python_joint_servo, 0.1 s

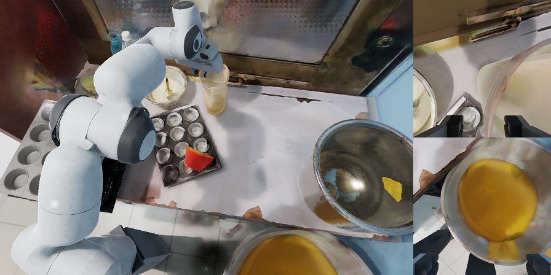R joints 0 -38 1 -159 0 121 45, 330 -216 316, 0 -2 -100, 1 -100 2, 78. L joints 28 44 3 -74 -15 114 58, 650 564 207, 6 -19 -98, 40 -89 20, 37. Camera 274 45 966, 26 33 -91, 79 -62 0
right.servo_j([-0.001, -0.665, 0.019, -2.771, -0.005, 2.106, 0.789])
right.gripper.move(0.078)
left.servo_j([0.493, 0.763, 0.053, -1.287, -0.258, 1.992, 1.010])
left.gripper.move(0.037)

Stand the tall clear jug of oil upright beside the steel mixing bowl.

left.servo_j([0.496, 0.793, 0.044, -1.270, -0.266, 2.015, 1.021])
